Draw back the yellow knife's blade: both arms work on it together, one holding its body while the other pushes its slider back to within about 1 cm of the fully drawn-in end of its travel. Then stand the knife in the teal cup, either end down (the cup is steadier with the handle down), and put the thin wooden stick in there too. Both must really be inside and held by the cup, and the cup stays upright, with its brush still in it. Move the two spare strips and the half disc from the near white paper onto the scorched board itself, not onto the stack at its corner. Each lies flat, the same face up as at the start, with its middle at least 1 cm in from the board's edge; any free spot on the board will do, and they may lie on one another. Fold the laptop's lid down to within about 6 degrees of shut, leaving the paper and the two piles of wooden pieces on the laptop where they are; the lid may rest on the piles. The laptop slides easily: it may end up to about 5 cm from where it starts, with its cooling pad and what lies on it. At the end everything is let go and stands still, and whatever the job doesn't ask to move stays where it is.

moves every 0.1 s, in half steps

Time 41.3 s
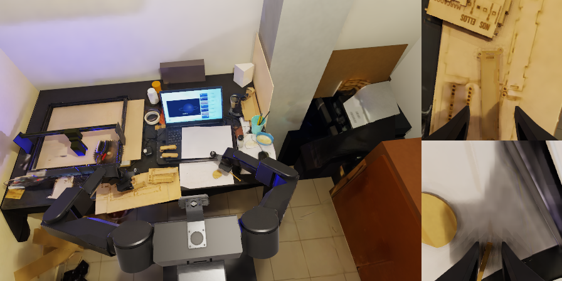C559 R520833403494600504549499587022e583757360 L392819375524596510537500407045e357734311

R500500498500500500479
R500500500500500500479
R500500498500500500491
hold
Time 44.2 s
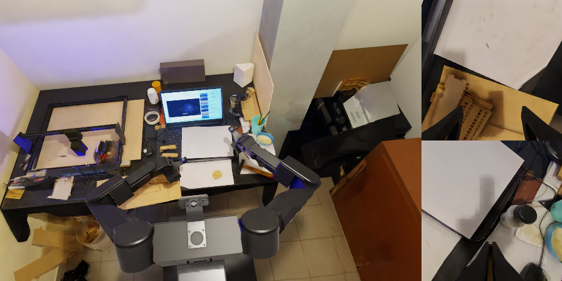C559 R534798426481583553580482557004e602747350 L452818388519598512550501413060e381755337

R535446548523518510498 L586512506
R529458535516512506498 L566512501
R527464531514510505498 L550514505498500502500
R530458541519514508498e505506490 L551516511497494506500
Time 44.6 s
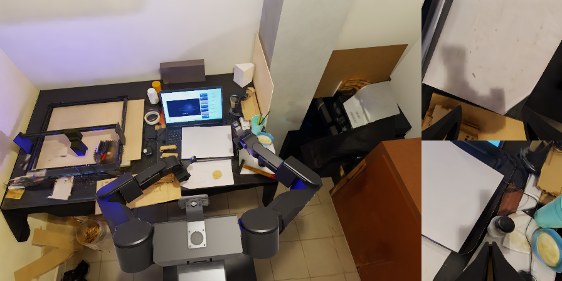C559 R537793431480577561584481551004e603747349 L463818388520597511550499413061e388759341

R539450548523520510498e505508488 L579514512e568508545
R529464533513514507498 L566506505e548496539
R525468533514510505498 L549506509500500504500
R530458543519514508498 L553510513498494504500
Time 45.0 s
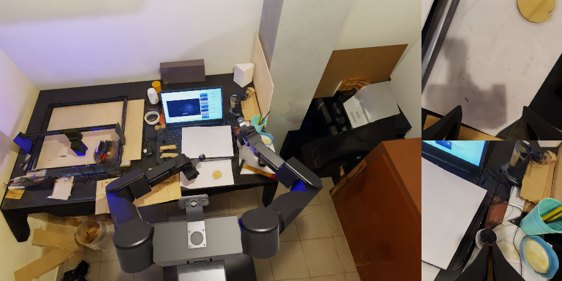C559 R542787438482568572590481540004e603749348 L475819391517598511553500415061e398759348

R541452550521520510498 L581512510498498502500
R527466535513512507498 L564506504
R523472534513512507498 L549510509502500504500e549490529
R526468543519514510498 L551518517501494506500e559488532
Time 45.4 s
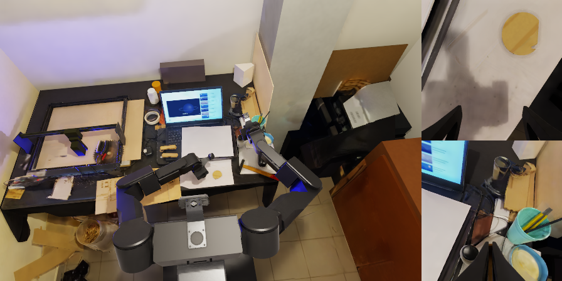C559 R547782444485559580594483530004e603750347 L486820393516598511554500416061e408760353

R533464550521518510498 L573516515
R539470554521520510498 L588524505498500500500
R538474558523520512498 L574540507
R535482550519518510498 L553544509497496506500
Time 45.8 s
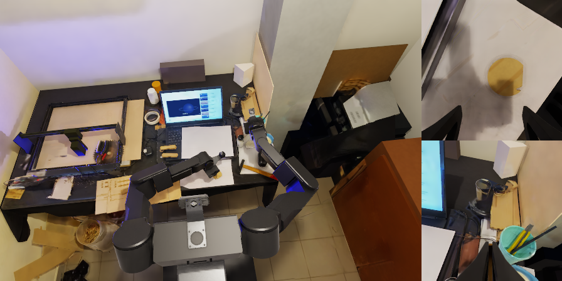C559 R553778453491545589598487517004e601752348 L501822396517598511555500417061e422760358

R543482554521520512498 L540540504497498506500
R546478561525520513498 L532536499
R539484548515518510498 L519532496e532500505
R534492540511516509498e475518512 L511526493e520496504
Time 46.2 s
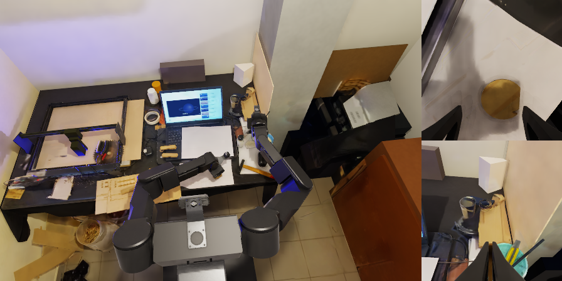C559 R559777462498533594600492505004e597756350 L505827397516598511556500417061e428761359

R532484541515514510498e475516512 L505516492
R530488539513512509498 L506504501
R527494531510510505498 L508502499
R525486529510510505498 L508504497
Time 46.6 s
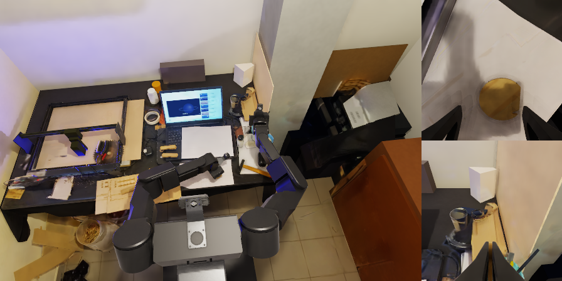C559 R563777467502527596600495499004e593759351 L505828396515598510556500417061e429761359

R516482522508508505498 L508504497
R512480519506506505498 L506502499
R512476521508504505498
R516476524508506505498 Le503490506
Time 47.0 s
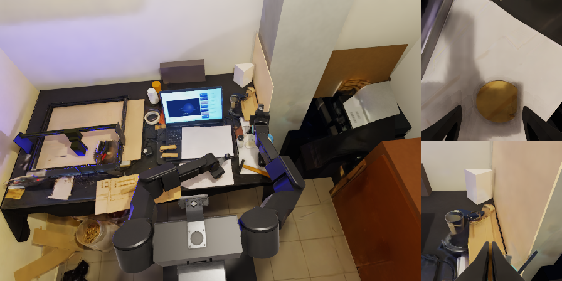C559 R565779469505524597600497496004e591760352 L506828396515598510556500417061e430760360

R516474526508506505498 Le503488506
R512472525510506505498
R510472519508504505498
R507474515504502504498
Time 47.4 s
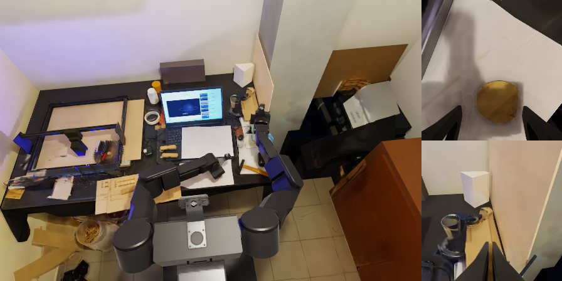C559 R566780471506522597600498494004e590760353 L506828396514598510556501417061e430759360

R507470513
R507468513506502503498
R507468513506502503498
R505470511504502502498
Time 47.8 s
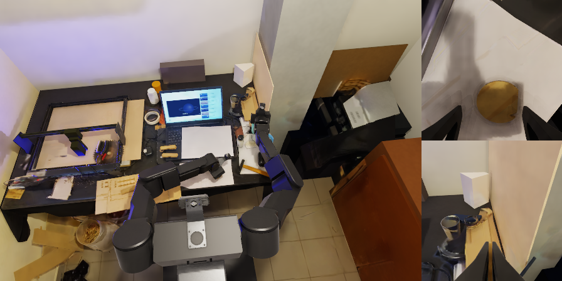C559 R567778472507522597600499493004e590759354 L506828396515598510556501417061e430759360

R503476508
R500486504
R500496502
hold
hold
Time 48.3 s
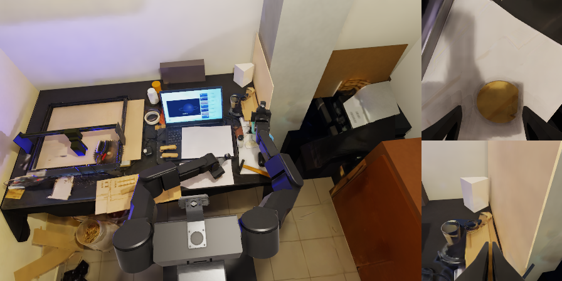C559 R567776473507520598600499493004e589759354 L506828396514598510556501417061e430759360

hold
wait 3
R500514498 L502504498
R502526496 L502508496
R505552494 L503512494500502500500
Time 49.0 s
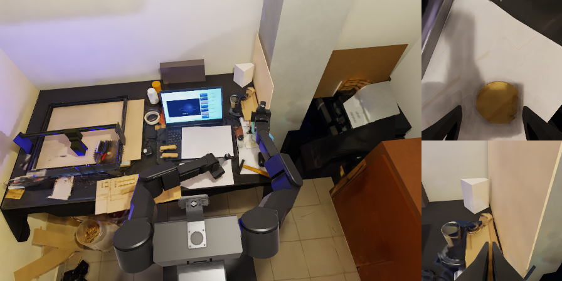C559 R567776473507519598600500493004e589759354 L506828396515598511555501417061e430759360

R505572490 L503516492
R508592485 L501518492498504502500
R508590485494502499498 L501518492
R507560489 L501516494
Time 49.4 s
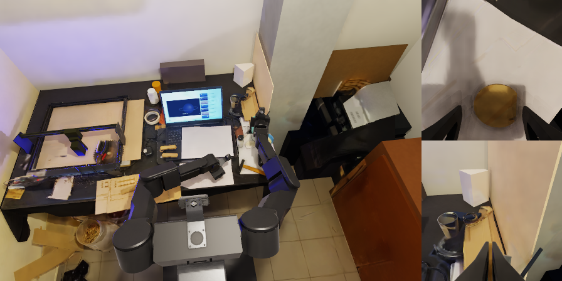C559 R567788472507519598600500493004e586763354 L507829396515598511554501416061e431759361

R505550490 L499516494
R505544490 L499516492
R505550488 L499518492
R505548488 L499518490
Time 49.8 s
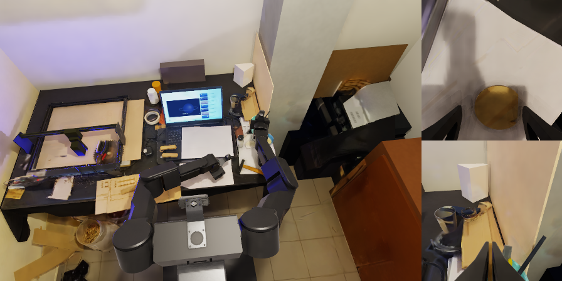C559 R568793472507519598600500493004e585764354 L507830396515598511554501416061e431759360

R503540490 L499516490
R503534490 L501516490
R503534490 L501516492
R503536490 L499518492
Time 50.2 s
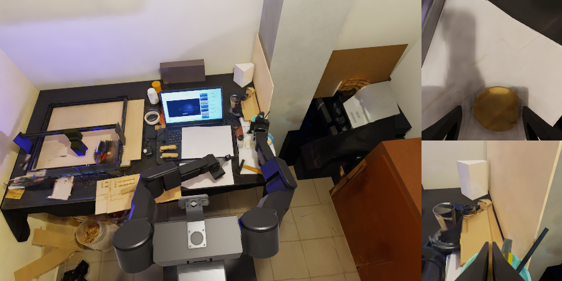C559 R568796472507519598600500493004e584765354 L507831396515598511554501416061e431759360

R503536490 L499518492
R501534490 L499518490
R501528490 L499516490
R501522490 L501514490
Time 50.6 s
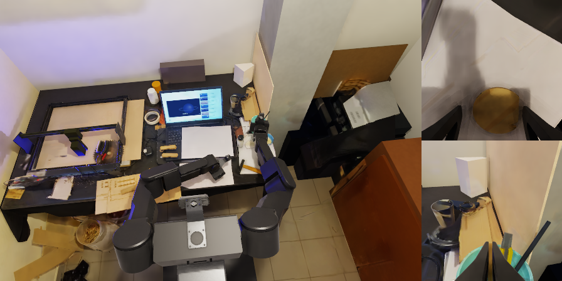C559 R568798472507519598600500493004e583765354 L507831396515598510554501416061e431760360

R501518490 L501512490
R501518490 L501512492
R501518490 L499510494
R501516490 L498504498
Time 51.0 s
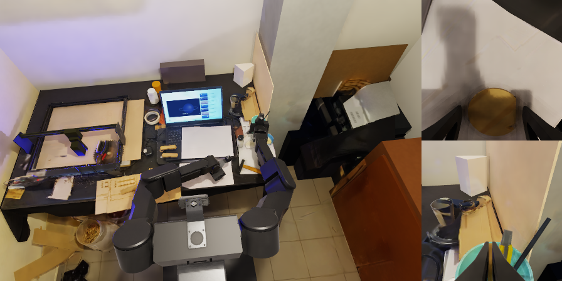C559 R568800471507520598600500493004e583766354 L507833395515598509554500416061e432761360

R501512494
R500504498
hold
hold
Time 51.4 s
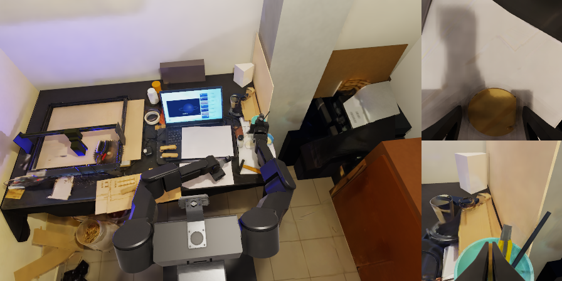C559 R568801471507520598600500493004e583766353 L507833395515598510554500416061e432761360

R502500500500500500516 L498502500500500500479
R502500500500500500516 L498502500500500500479
R502498500500500500513 L498502498500500500488
L498502498500500500495
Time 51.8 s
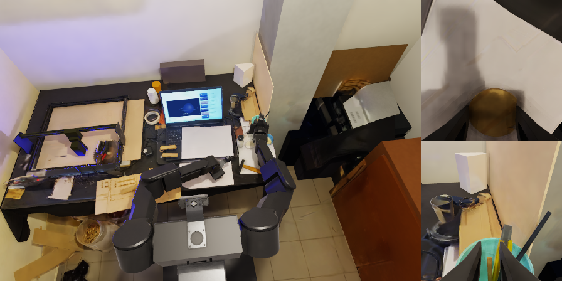C559 R568801471507520598600500493018e583766353 L507833395515598510554500416046e432761360

L498502498500500500495
L500502498500502500495
L500502498500502500505
R499494490 L498492498
R498486480 L498484498
R496472455 L484462494
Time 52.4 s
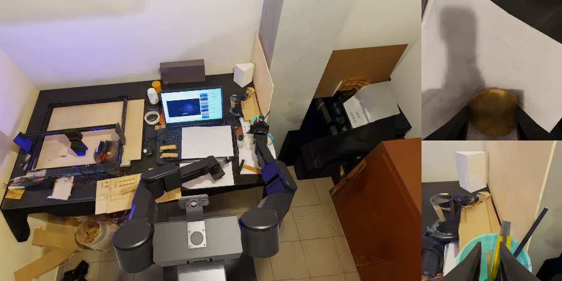C559 R568800468508522597600499492018e586767351 L507832394514599509553500415046e430761360

R496458439 L466444495
R486454442502492498505 L446440497
R472460453498488498505 L442438498
R468464461496490498500 L442438494503500494500
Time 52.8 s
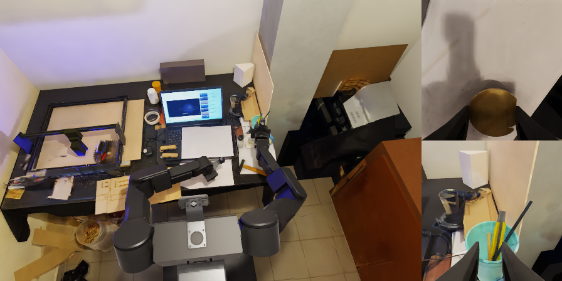C559 R567795458506525597600499494022e594767343 L496826390513599508553500415046e419759358

R466476462492486495511 L441448490
R462488462487480491511 L436456494
R462492462485480490507 L433460491
R476490476495488493500 L460468500e454466497
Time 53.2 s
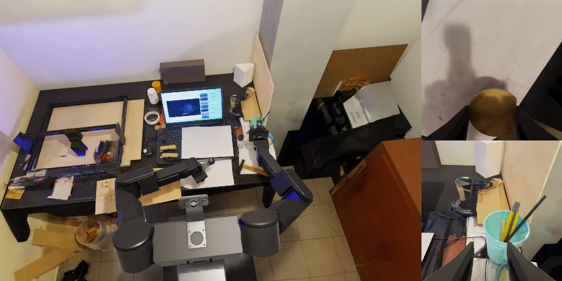C559 R562794452499534594600495503033e599765341 L484822386514599508553500415046e406757355

R472492477493488493511 L460472498e456466496
R467502469485484490511 L446476497
R463492466487480491507 L425482485
R478484480495488493500e511492493 L442488494
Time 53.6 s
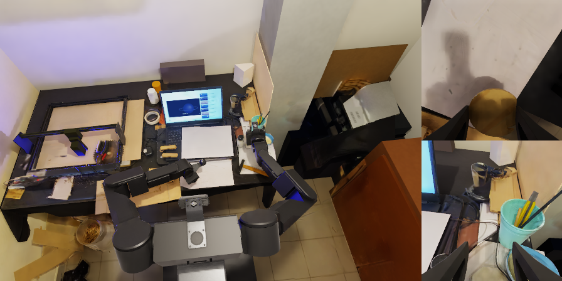C559 R556795445491544590599492514043e602762339 L471820384514599509554500416046e395752351

R476486480493488493509e508494497 L455486489
R468490475486484495509 L453484483
R465488470487482493506 L428488479
R482486480493488493500 L441494490
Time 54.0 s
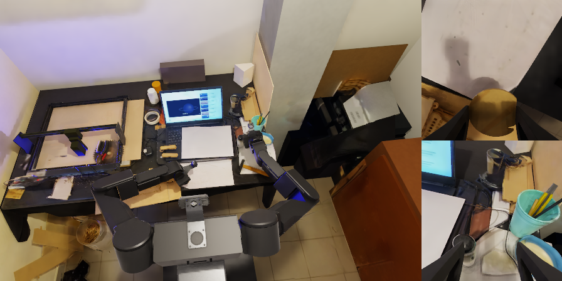C559 R550795440485553583596489524052e603761339 L460820381514599510554501416046e385749345

R476480484493488493500 L453492485
R468484477489484493500 L452490481
R461482472487480493500 L428490475
R476484482492488495500 L441494488
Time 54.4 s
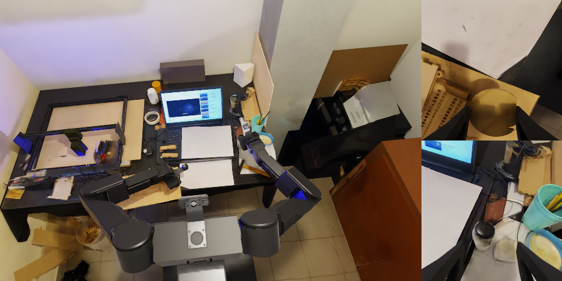C559 R545795435479562576593488535052e604758340 L449820377514599510554501416046e377746338

R476488482494490495500 L453492487
R471502471489486493500 L453490483
R461504466487482493500 L426492477
R474496481492488495500 L441494486
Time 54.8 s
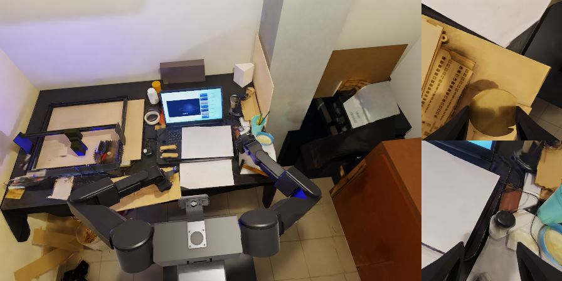C559 R539797429476569568589488544052e604757341 L438820374514599510553500415046e370742331

R472506479492488495500 L451494487
R465524466488486495500 L451494485
R452536457484482494500 L426498479
R463522470490488497500 L441498488e472486459
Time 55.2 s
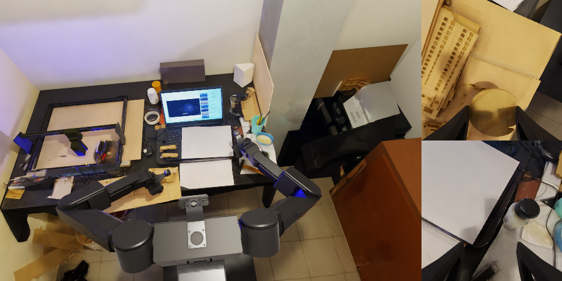C559 R535802423474576559585489552052e603757342 L428820369515598509553499415046e364738324

R457524472490488497500 L453508491e481496466
R453534463486484495500 L454514495
R444544454484480494500e475526508 L430518495504494502500
R459528472490488497500e480522504 L437510504504492504500
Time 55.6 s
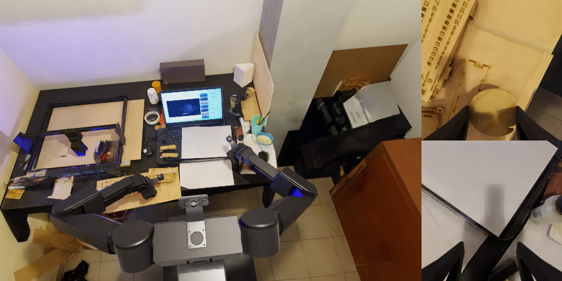C559 R526809416471582549579491561052e600759344 L419824366515598509552499415046e361738318

R465532472490490497500 L464514502
R465538464487486493500 L477518506
R454546455485484492500 L472526501
R463534472490490495500 L478518502
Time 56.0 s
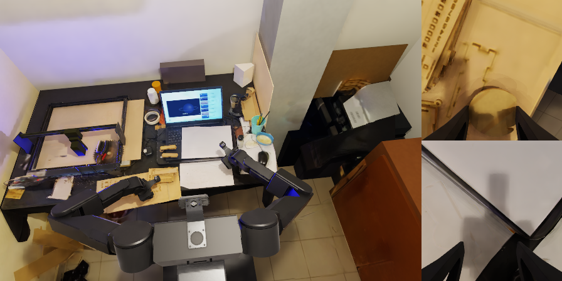C559 R519815409470587539573495568052e597762345 L415828365516598509553500415046e360738317

R474534481490490495500 L485510507
R485540484490490495500 L491504509
R483542486490492495500 L493504509
R483532490490494495500 L495504508
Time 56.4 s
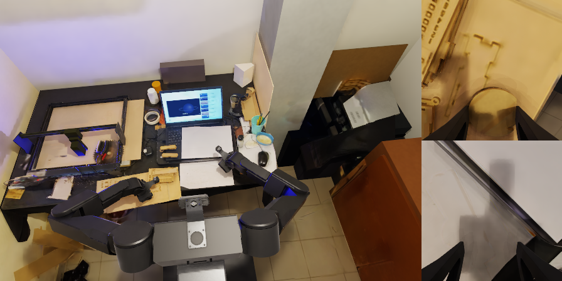C559 R516822405470590532568497573052e594764346 L414830365515598509553500415046e360738316

R483526492492494497500 L497502508
R488518495496496498500 L497500508
R496514502498498498500 L499498508
R496514504498498498500 L499496510
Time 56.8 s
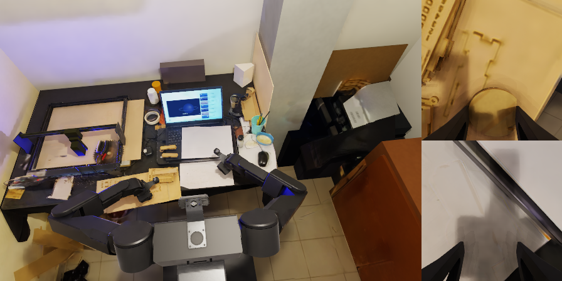C559 R515826404471592528566498575052e592765347 L413831365515598509554500416046e360739316

R496518504496498498500 L499496510
R494516503496496498500 L499496510
R493514505 L501496510
R495508508 L501496508
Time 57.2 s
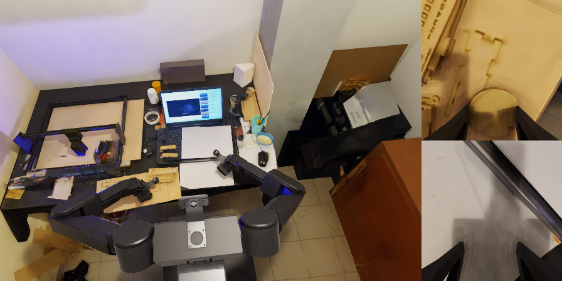C559 R515829403472593525565500576052e591766348 L413831365515598509554500416046e360739316

R495502508 L503496508
R495498508 L501496506
R493498505 L502498504
R493496505 L500498504
R493496505
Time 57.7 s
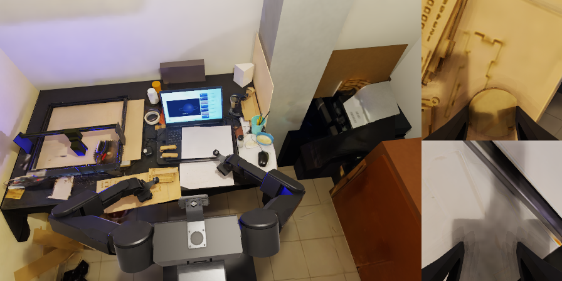C559 R514829403471593525565500576052e591766348 L413831365515598509554500416046e360739316

R495496506
R500498504
hold
hold
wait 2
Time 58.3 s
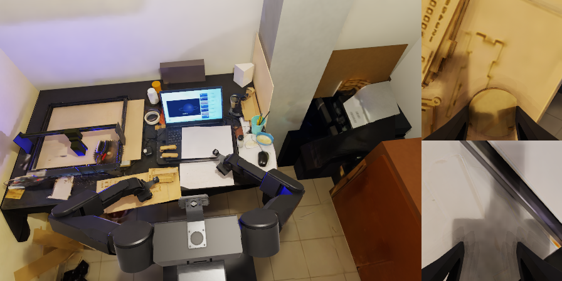C559 R514829404471592525565499576052e590766348 L413831365515598510554500416046e360739317

R502506498 L500500500500500500514
R502512496 L500500500500500500512
R505518494498502500500 L500488500500500500508
R505522490 L500478500
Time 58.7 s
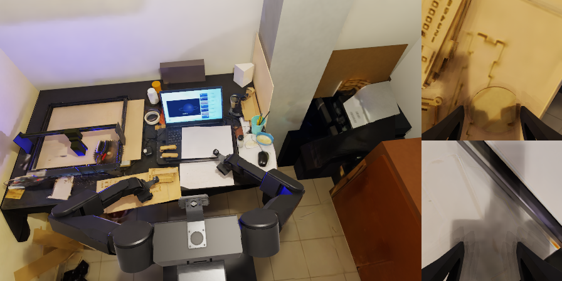C559 R514830404471592526565499576052e590766348 L413831366515598510554500416057e360739317

R501522492 L502460502
R499526488 L506448505500498496500
R502524482498504498500 L502442516505494494489
R506518477 L500448522507492493489
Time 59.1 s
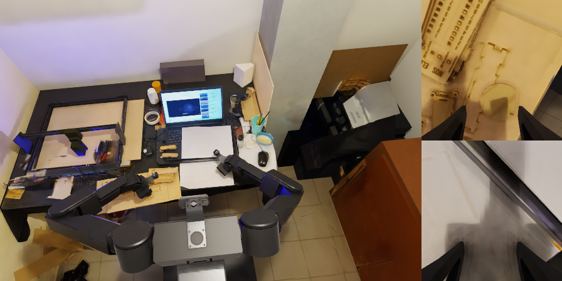C559 R515832405472592527567498574052e590767348 L414822369516598512555501416049e359735316

R502510476 L501468512505496494494
R509508469496504500500 L499476508502496496500
R514510459496508500500 L499478506
R514510463 L499480506
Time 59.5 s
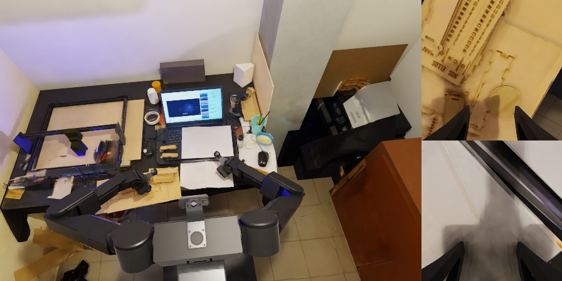C559 R515832402473592528570499571052e590768346 L414818372517598514556502417045e358734316

R517510466498504500500 L498488502
R519508470498508500500 L499494494
R519510466498506500500 L499496494
R517510472498504498500 L499496494
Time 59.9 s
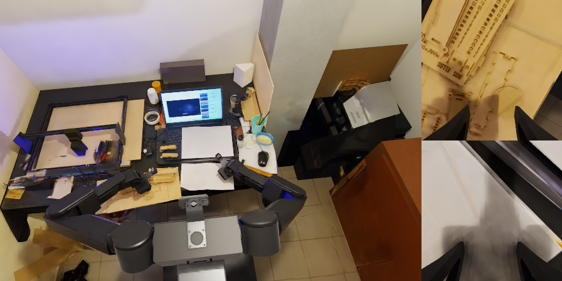C559 R516832399474592529573499569052e592769343 L414818372517597514556502417045e358733316

R515510471496506498500 L499496494
R515508471496506498500 L497496494
R517510470498504500500 L498498496
R516510476
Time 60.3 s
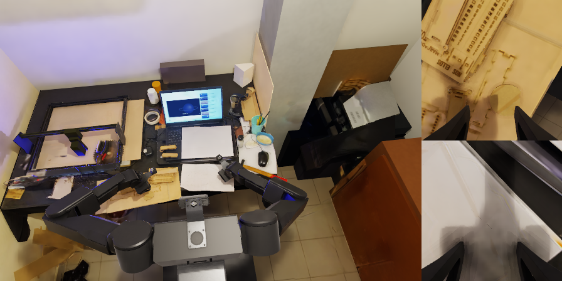C559 R517832396474592530575499566052e593770341 L414817372518597514557501418045e358733315

R514510479
R512510485
R512508485
R512508485
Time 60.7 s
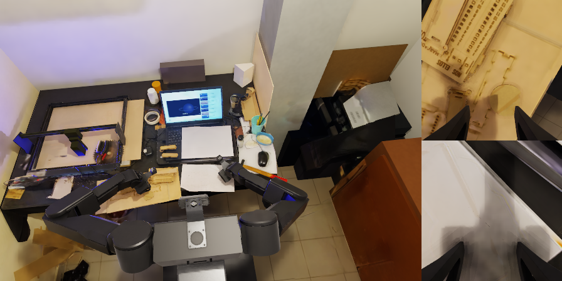C559 R518833396474592530575500566052e594770341 L414817372518597514557501418045e358733315

R512508485
R511510489
R507508493
R505506494
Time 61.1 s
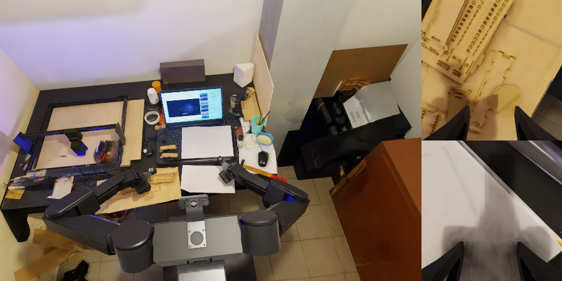C559 R518833395474592530575500566052e595770340 L414817372518597514557501418045e358733315

R503504494
R502504496
R502504496
R502504498
R502504498
R502492498 L501500512502498498495
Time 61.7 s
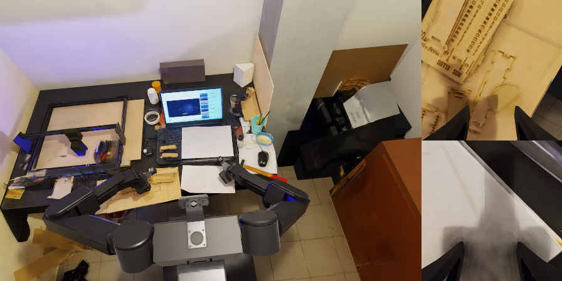C559 R518833394474592529575500566052e595770340 L414817372518597514557501418045e358733315

R502480498 L502502524504496496495
R507468511504490496488 L503506551507490493484
R509458527509482495488 L501512572507486491488
R507462531511486495493 L504510561505492494494
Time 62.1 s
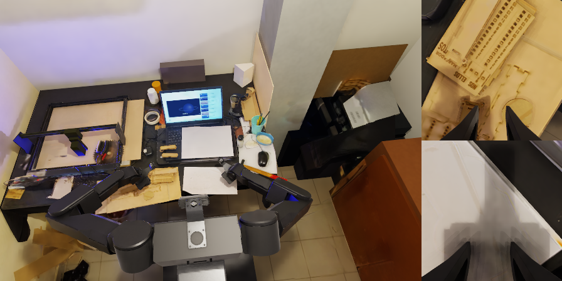C559 R521832392477594526571498571039e597768340 L414817378522596518561501421027e359734317

R505456547515484495481 L500508562506492497488
R506458545515474493480 L499506574509488493488
R509460549515480495490 L501506572507488493493
R519460554515482493489 L501506572509490495492
